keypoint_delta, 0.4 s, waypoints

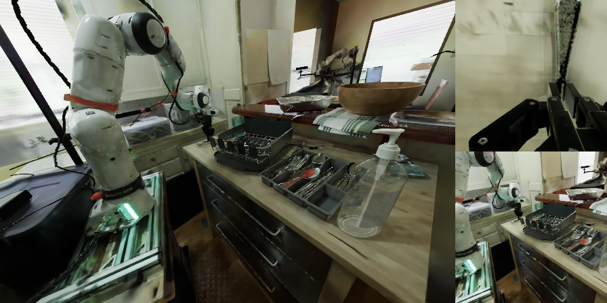R -167 353 969, -1 100 -2, -62 1 78, 11. Camera 383, -5 43 90, 99 11 0

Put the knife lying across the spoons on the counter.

R506511507494501507505500493
